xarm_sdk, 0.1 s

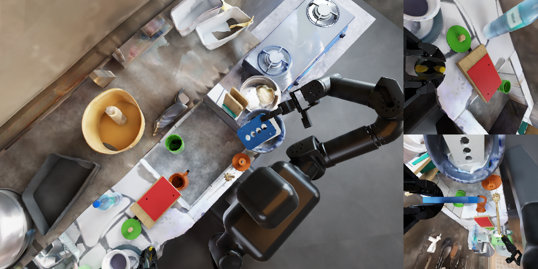R 228 -316 388, 32 72 -62, 17 60 78, 12. L 178 534 251, 49 -41 -77, -64 -77 0, 29. Camera 245 97 1472, 13 -13 -98, -71 -70 0
right.set_servo_cartesian([228.1, -316.1, 388.2, 128.6, 3.8, 159.2])
right.set_gripper_position(109)
left.set_servo_cartesian([177.9, 533.9, 251.3, 179.8, -39.8, -39.4])
left.set_gripper_position(260)

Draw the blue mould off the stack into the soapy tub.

right.set_servo_cartesian([211.3, -362.8, 344.7, 129.9, 4.3, 157.8])
right.set_gripper_position(0)
left.set_servo_cartesian([179.2, 534.5, 251.7, 180.0, -39.9, -39.4])
left.set_gripper_position(267)
